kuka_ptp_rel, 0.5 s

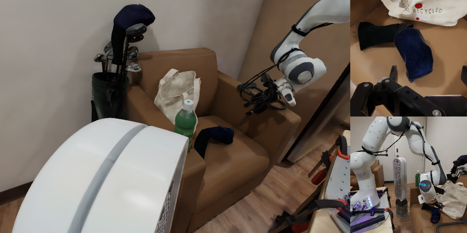R joints -15 36 -7 -129 102 144 33, 508 -133 16, 51 37 -78, 51 -85 -7, 87. Camera 268 662 483, 53 -61 -59, -70 -71 9

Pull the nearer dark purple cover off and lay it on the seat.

GRIP(88.0)
